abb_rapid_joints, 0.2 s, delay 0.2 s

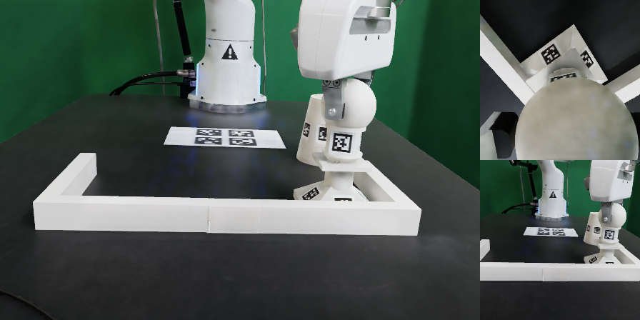R joints 15 28 -6 -114 5 143 -4, 602 93 127, 0 1 -100, -80 59 0, 59. Camera 1092 -71 212, -95 9 -30, 8 100 5
MoveAbsJ [14.6,28.4,-6.0,-114.2,5.0,143.1,-3.9], vmax, fine, tool0;
g_MoveTo 59.5;

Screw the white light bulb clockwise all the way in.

MoveAbsJ [20.6,29.9,-12.1,-114.0,10.2,143.8,38.5], vmax, fine, tool0;
g_MoveTo 18.2;
